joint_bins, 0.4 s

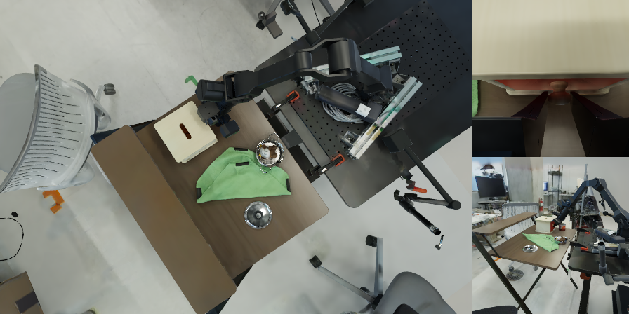R joints -28 135 86 -10 -17 -23, 497 -204 53, 58 2 -81, 1 -100 -2, 20. Camera 505 -14 985, -2 -4 -100, -85 53 0

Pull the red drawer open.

137 111 93 151 147 154 44
